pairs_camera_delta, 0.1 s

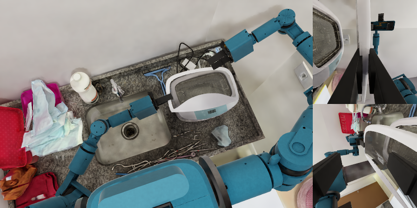R 221 -157 989, -81 51 28, 39 13 91, 65. L 53 -27 1043, 92 -39 -2, -12 -24 -96, 6. Camera 1241, 0 -30 -95

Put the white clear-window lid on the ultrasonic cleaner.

R: position x=+48 y=-11 z=+16 rotation rx=+4.4 ry=+9.5 rz=+3.3 grip=+6 | L: position x=+9 y=-3 z=+43 rotation rx=+0.0 ry=-1.3 rz=-3.9 grip=-6
